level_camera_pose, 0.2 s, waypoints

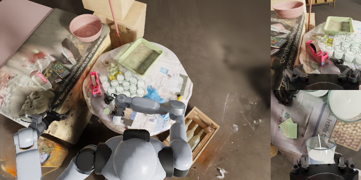R -124 1324 366, -17 98 -13, 99 16 -5, 63. L -431 1035 362, 33 58 75, 91 1 -41, 90. Camera 1347, 2 91 42, 100 -2 0
R469831341483598487599516495063 L392759341533558575591501459090

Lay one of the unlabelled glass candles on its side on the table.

R469831341483598487599516495080
